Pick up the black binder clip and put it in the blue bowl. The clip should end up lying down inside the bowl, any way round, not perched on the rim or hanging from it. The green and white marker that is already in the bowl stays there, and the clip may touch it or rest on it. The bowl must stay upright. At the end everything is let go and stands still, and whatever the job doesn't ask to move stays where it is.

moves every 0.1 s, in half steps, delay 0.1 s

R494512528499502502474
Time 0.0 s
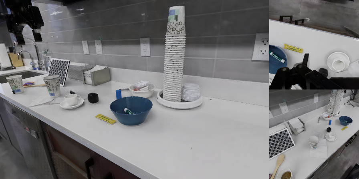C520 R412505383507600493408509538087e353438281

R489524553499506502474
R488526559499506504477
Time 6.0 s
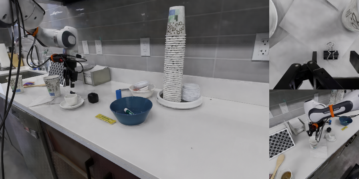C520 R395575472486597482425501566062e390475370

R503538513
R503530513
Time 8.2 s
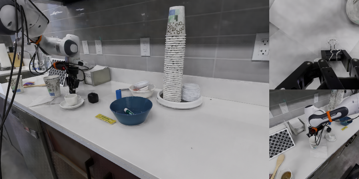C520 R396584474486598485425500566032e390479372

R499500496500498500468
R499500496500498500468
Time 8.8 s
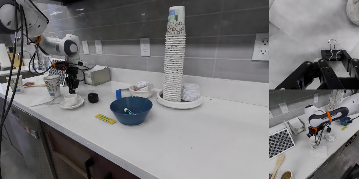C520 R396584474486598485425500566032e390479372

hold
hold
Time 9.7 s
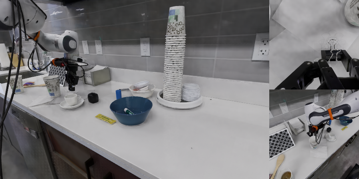C520 R398570472488598485425501566032e389472368

R562362434499512504490
R566404421498512506490
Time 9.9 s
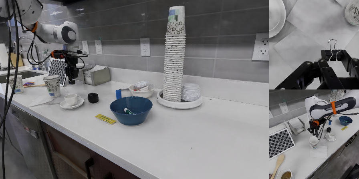C520 R404560469489598486427502568032e390467364

R563440414498510508490
R556466416498508508490
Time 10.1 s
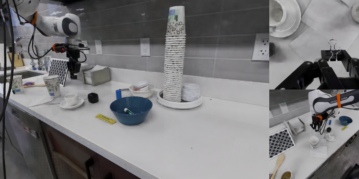C520 R409556464489598486428502569032e391463360

R534480437498506508490
R532486443500506506490
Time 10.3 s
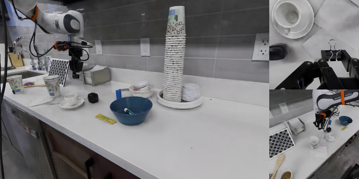C520 R414555458488598484429503570032e392460357

R536488446503506505490
R545490442505508505490
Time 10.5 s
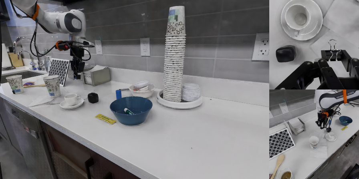C520 R419555453488598483430503571032e393457353

R536488452505506505490
R539486450505506505490
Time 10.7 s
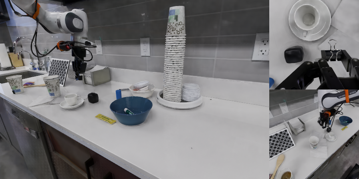C520 R423555448487598484431503572032e394455351

R541486449505506505490
R546486444505506505490
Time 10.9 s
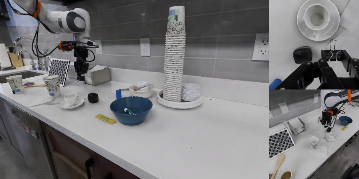C520 R427555444487598483432503573032e394453348

R535486458505506505490
R537486456507506506490
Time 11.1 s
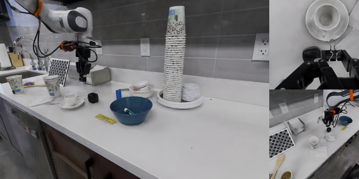C520 R431555440487598483433504574032e394452346

R539488457507506506490
R547488449505506505490
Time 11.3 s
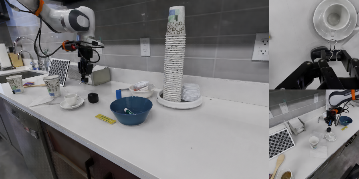C520 R434555436486598484434503575032e395451344

R538488461505506505490
R540486461507506504490
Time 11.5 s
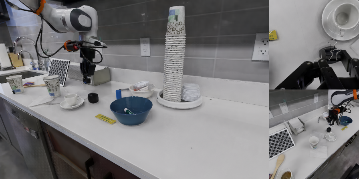C520 R440555430486598484435503576032e396450342

R542486460507506504490
R550486454507506504490
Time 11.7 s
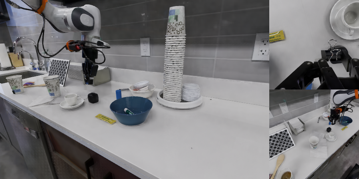C520 R443555427486598484435503576032e396449340

R539486465507506504490
R541488464507506504490
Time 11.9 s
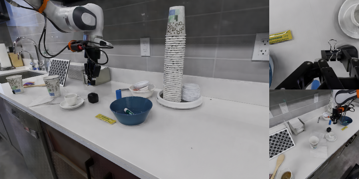C520 R448555422486598484437503577032e396448338

R544488462505506504490
R552488456505506504490
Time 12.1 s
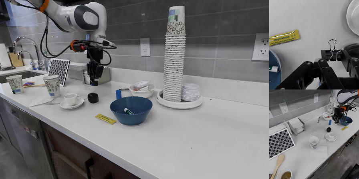C520 R451555418485598484438503578032e397447337

R540488467505504504490
R544488467507504504490
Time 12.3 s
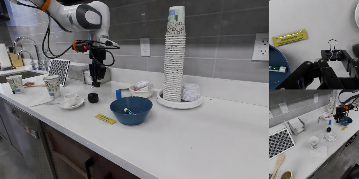C520 R457555413485598484439503579032e398447335

R547488465507506504490
R555488459508506502490
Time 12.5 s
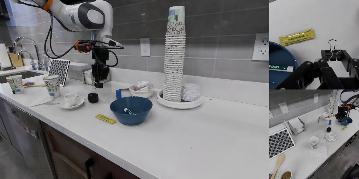C520 R459555410485598484439503579032e398447334

R543488470508506502490
R544488469508506502490
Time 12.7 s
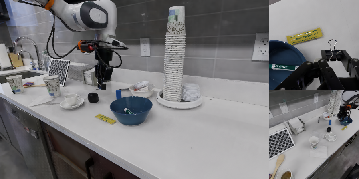C520 R465555404484598485441503581032e399446332

R547488465505506504490
R555490459505506504490
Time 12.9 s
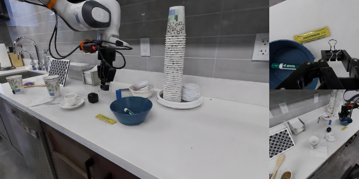C520 R468555401484598485442503581032e400446332

R545490471505504504490
R548494470505504504490
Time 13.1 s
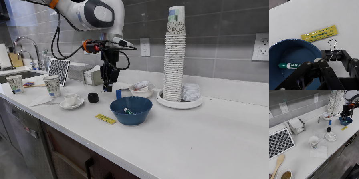C520 R472555396484598486443503582032e400446331

R550498470506504502490
R550502470506504502490
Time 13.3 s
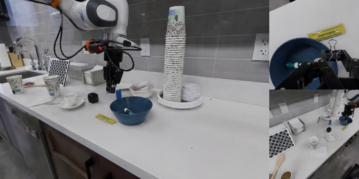C520 R475555393484598486444503583032e401446330

R549504474506504502490
R542512485506504502490
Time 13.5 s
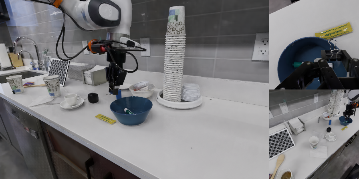C520 R480555387484598486445503583032e402446328

R534518497506502502490
R525524507506502502490
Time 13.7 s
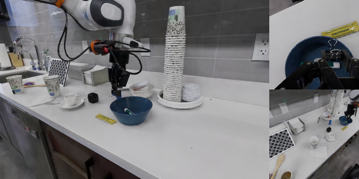C520 R482556385484598486445502584032e403446328

R522522512
R519520515
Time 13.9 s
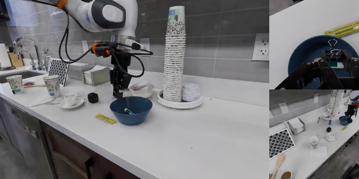C520 R483558384484598486445502584032e404447328

R519516515
R519514514
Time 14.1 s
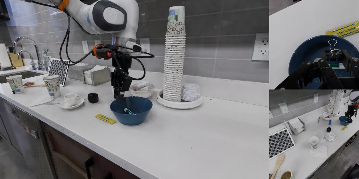C520 R483560384483598486445502584032e405447329

R519512514
R519512515
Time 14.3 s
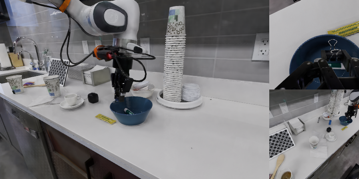C520 R484561383483598486445502584032e405448329

R516508519
R513504520
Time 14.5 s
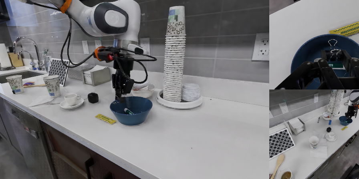C520 R485561382483598486445502584032e405448329

R510502524
R510500524
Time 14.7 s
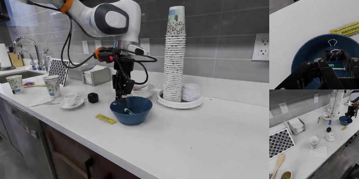C520 R485562383483598487445502584032e406448329

R509498521
R509498519
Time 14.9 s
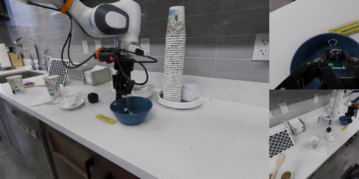C520 R485562384483598488446501584032e406448329

R508498515
R506500510
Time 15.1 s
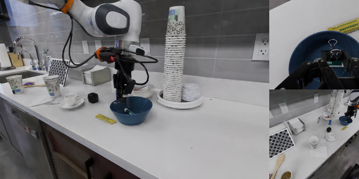C520 R486562385483598489446500584032e406449329

hold
hold
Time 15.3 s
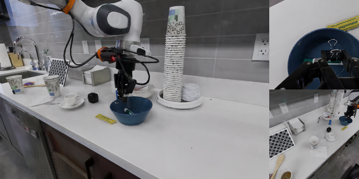C520 R487562386483598489446500584032e407449330

R495498496
R495496496
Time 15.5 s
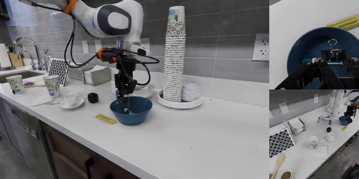C520 R487562386483598489446500584032e407449330

R495496496
R495496496
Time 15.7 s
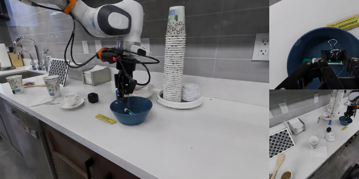C520 R486562386483598489446500584032e407449330

R497496497
R497498497
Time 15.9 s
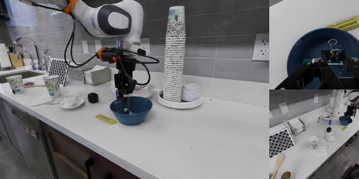C520 R486562386483598489446500584032e407449330

R499498498
R499498498
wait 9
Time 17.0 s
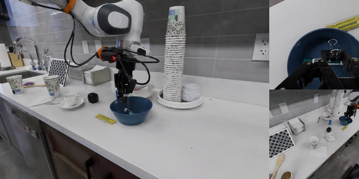C520 R486562385483598489446500584032e407449330

hold
R507530498
R513554497
R517564498
R522574504
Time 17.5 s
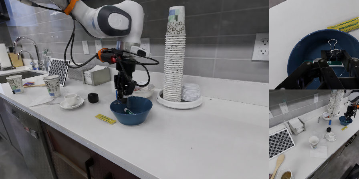C520 R486565385482598488446500584032e408450330

R521572508
R518564509
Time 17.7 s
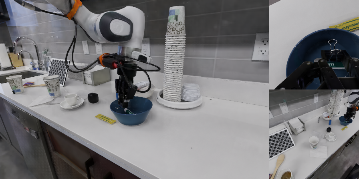C520 R487569384481598488446500584032e410452331

R518554511
R516544511
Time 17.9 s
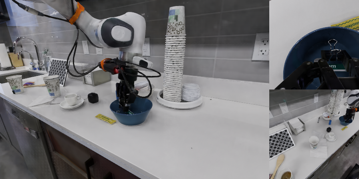C520 R487573384481598488446500584032e411453332

R516538511
R516534511
